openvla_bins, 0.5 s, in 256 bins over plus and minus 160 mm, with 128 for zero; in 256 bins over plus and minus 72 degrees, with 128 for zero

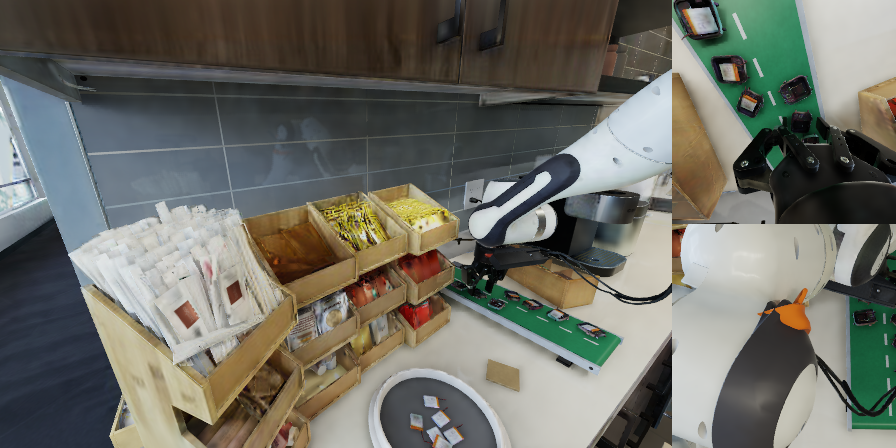R 437 202 814, 3 91 41, -98 10 -16, 56. Camera 528, -4 -95 -32

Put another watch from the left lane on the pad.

128 129 128 128 128 128 163
